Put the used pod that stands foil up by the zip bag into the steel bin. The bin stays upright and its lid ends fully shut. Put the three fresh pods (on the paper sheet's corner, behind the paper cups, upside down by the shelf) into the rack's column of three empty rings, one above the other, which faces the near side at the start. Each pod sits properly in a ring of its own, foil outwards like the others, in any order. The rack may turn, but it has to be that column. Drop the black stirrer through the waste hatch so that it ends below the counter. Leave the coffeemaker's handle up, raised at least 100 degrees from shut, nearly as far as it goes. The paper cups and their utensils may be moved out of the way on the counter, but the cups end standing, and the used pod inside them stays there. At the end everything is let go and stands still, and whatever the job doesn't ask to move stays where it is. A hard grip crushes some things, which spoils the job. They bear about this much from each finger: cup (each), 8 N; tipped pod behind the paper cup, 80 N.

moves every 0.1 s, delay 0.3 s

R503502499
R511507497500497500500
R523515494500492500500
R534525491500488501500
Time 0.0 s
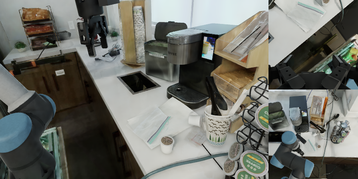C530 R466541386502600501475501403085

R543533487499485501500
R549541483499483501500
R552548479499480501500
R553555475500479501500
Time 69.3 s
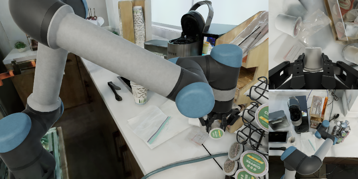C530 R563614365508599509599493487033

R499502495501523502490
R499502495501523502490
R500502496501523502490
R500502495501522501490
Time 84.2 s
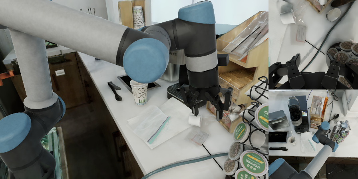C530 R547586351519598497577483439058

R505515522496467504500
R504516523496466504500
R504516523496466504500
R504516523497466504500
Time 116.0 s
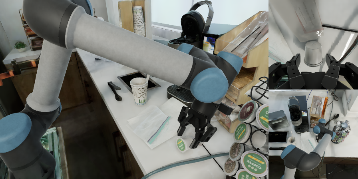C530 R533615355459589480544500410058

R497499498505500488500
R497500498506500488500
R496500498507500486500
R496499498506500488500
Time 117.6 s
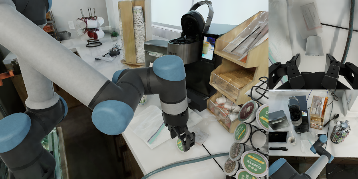C530 R529615354515599508544500410058

R498499498503500493500
R498500499503500493500
R498499499503500493500
R499500499503500496500
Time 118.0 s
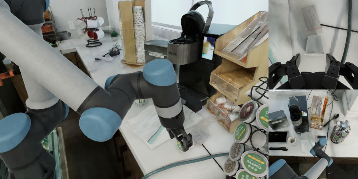C530 R528615353523597511544500410058

hold
hold
hold
hold
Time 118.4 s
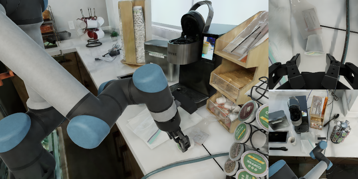C530 R527614353531594515544500410058

R502504500
R503507500499500501500
R504509500
R504508500
R504507500500501501500
R503504501500501501460
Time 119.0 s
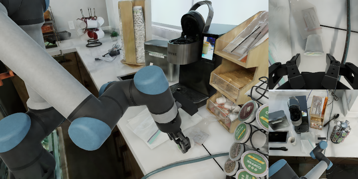C530 R528616353531594516544500410058

R502501501500500501460
R500500501500499500460
R500500501500500500460
R500501501500500500460
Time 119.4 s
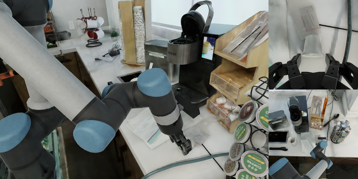C530 R529618353530594515543500410051

R501500501500500500460
R499494500
R497489499
R496484498
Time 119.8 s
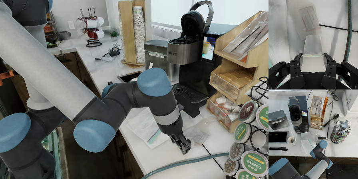C530 R529618353529594515543500410046

R497485498
R499490498
R500495499
R500498499
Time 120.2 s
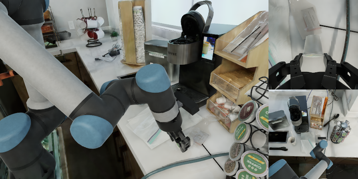C530 R528614353529595515544500410046

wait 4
R502497498500501500490
R507488493500504501490
R514475485500509503490
R520460477500514504490
R523448472500518504490
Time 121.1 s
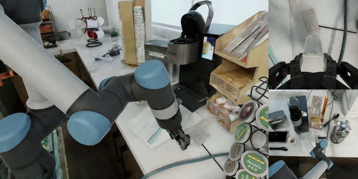C530 R528612352529594515544500410046

R522436469500521504490
R519426468499523505490
R513419469499524505490
R506415471499524505490
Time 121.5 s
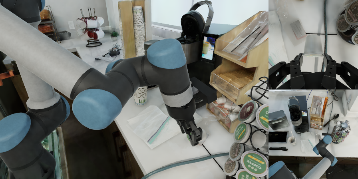C530 R535597344527596510526502404046

R499415474499523504490
R493418477499522503490
R489426482498520502490
R486438486499517502490
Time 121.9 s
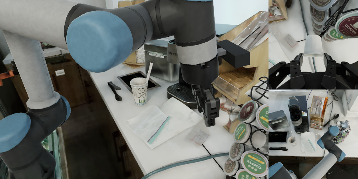C530 R539568334522597502497502400046

R487452491499513502490
R491470494499508501490
R496486498499504500490
R499497499
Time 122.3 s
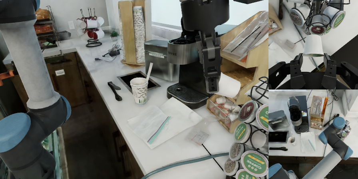C530 R536545328519598496475500403046

hold
hold
hold
R505502498
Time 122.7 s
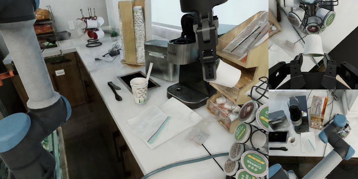C530 R534537326518598494468500405046

R511504496
R515506495500500501490
R511505497
R510505497
R512505496500499501490
R515507495
R516507496
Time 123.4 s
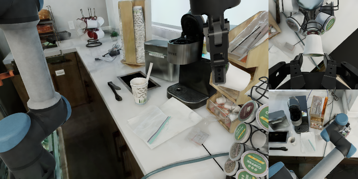C530 R538539325517598494468500405046

R515507496
R516506496
R515506496
R515506496
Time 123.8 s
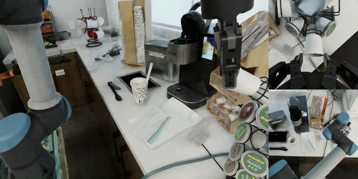C530 R542541323516598494469499405046

R515507496
R513506497
R511505498
R508503498
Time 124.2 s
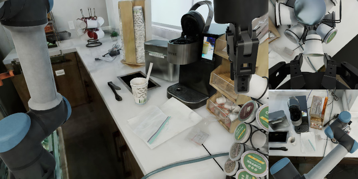C530 R547543322516598494469499405046

R508503498
R506502499500500500514
R504502500500500500512
R502501501500500500512
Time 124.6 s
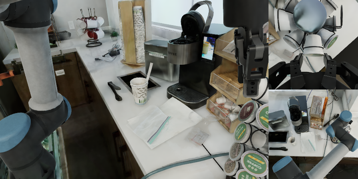C530 R550544321516598494469499405046

R502501501500499500506
R501501501
hold
R496497502
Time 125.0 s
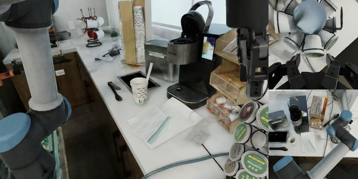C530 R551544320516598494468499405058

R492494503
R488491504
R487490505
R486490505
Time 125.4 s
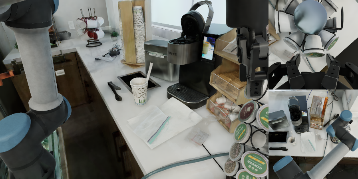C530 R551544321516598494469499405058

R486490504
R487492503
R492495502
R496499501
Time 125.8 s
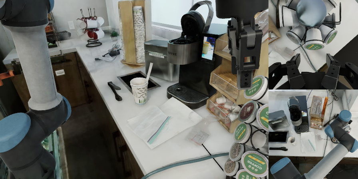C530 R547540322516598494469499405058

hold
hold
hold
hold
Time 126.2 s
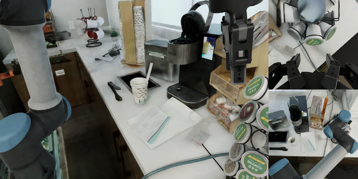C530 R545538323516598494469499405058

hold
R500503504500497500500
R505512515499489501500
R510524530498477503500
R514534545496467504500
R514541554496461505500
R512543557496459505500
R508541554496462505500
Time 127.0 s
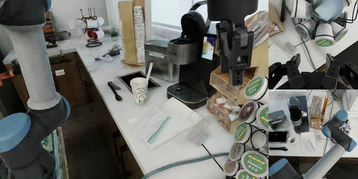C530 R546544330515599495487497401058

R505535546497468504500
R503524531498479502500
R502512514499490501500
R501504504
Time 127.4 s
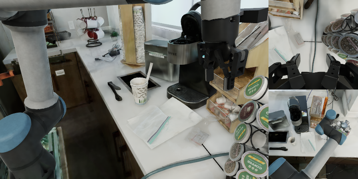C530 R549556347512599497531494405058

R501502501
R501502501
hold
hold
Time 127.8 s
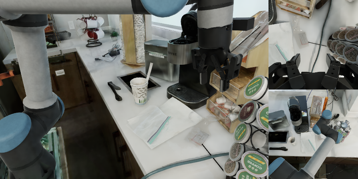C530 R550562355511599497547492412058

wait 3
R500501500
R501506499500496500500
R503513499500492501500
R505520498499486502500
R506526497499483502500
R506531497498480502500
R505536497499477502500
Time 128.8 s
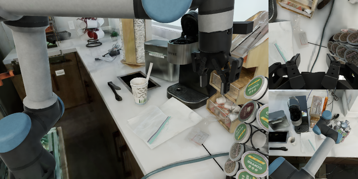C530 R551565355510599497553492416058

R505540496498475503500
R504543496499472503500
R504544496499471503500
R502545497499470503500
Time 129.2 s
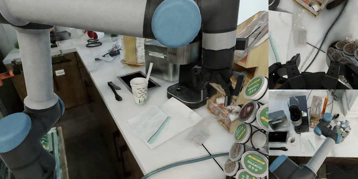C530 R553577354508600498573493432058

R501546497499471503500
R499545497499471503500
R498544497500471503500
R497541497500472503500
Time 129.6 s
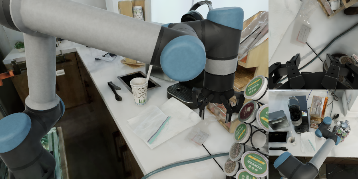C530 R554590353506600499591494459058

R496538497500475502500
R496534498500478502500
R495530498500481502500
R496524498501484502500
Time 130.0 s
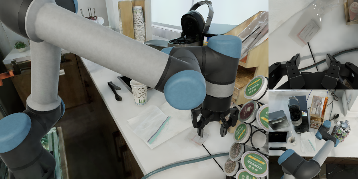C530 R554608353502600499600498499058

R496518498501488501500
R498511498500493500500
R499505498
R500501498
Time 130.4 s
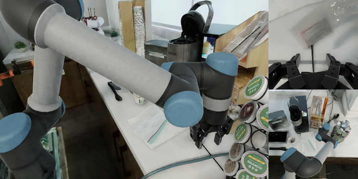C530 R552617352500600500598500521058

hold
hold
hold
R500500499501501500460
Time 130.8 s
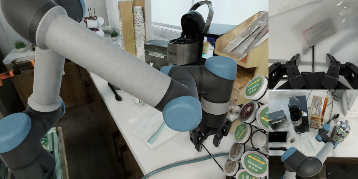C530 R552620352500600499596500527058

R500500498501501500460
R500500498500501500460
R500500499500500501475
R500501500500500500489
R500502501
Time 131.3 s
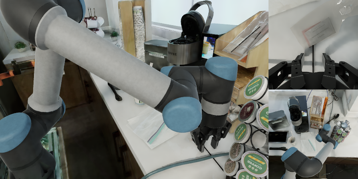C530 R552620352500600500597500526034

R500502500
R500501500
R500502500
R500502500
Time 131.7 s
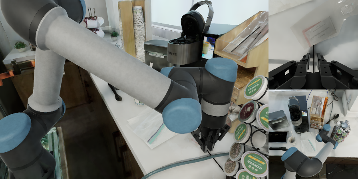C530 R552621352500600500596500526016

R500502500
hold
hold
hold
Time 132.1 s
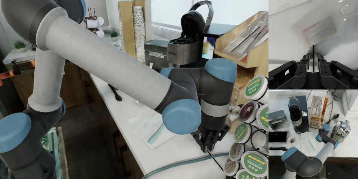C530 R552621352500600500596500526016

hold
R500500500
R500499500
R500499500500500501484
R500499500500500501484
R501499500500500500486
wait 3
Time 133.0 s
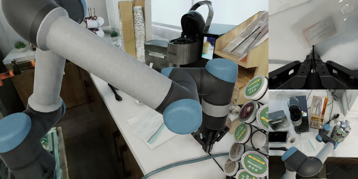C530 R552621351500600500597500526003

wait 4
R499496502
R499492503
R498492508
R498495513
R497497516
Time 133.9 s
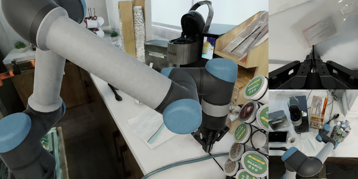C530 R552621352500600500597500526003

R497498513
R497497512
R497498511
R497498512
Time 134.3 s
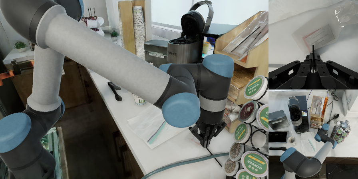C530 R551619356500600500597500526003

R497498510
R498498510
R498498509
R498499508
